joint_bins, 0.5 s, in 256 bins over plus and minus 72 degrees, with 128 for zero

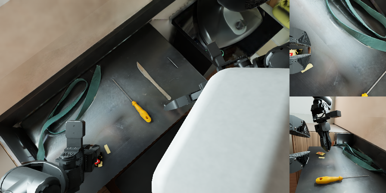R joints 6 -88 54 -134 -115 -1 21, 222 -91 174, 34 88 -32, 0 -34 -94, 33. L joints 76 126 34 -125 100 21 29, 310 185 42, 23 -22 -95, -68 -73 0, 16. Camera 166 58 877, 18 -16 -97, -66 -75 0

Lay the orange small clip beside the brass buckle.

128 128 128 128 128 128 128 92 135 131 128 133 126 124 127 87
